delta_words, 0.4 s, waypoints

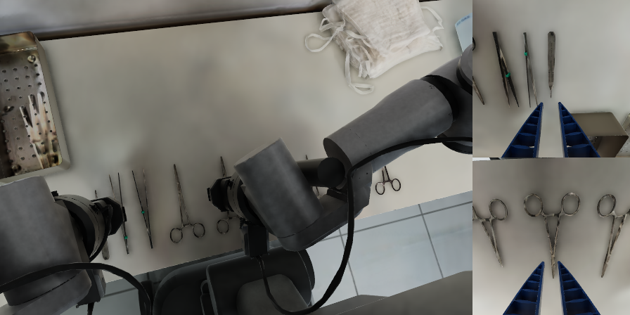R 115 659 74, -3 99 14, -98 -1 -20, 18. L -136 626 19, -3 99 13, -97 1 -25, 21. Camera 703, 18 97 19, 98 -18 0

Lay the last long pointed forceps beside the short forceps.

R right 76 up 68 away 22 tipaway 1 ccw 1 open 1 L up 1 away 1 open 2
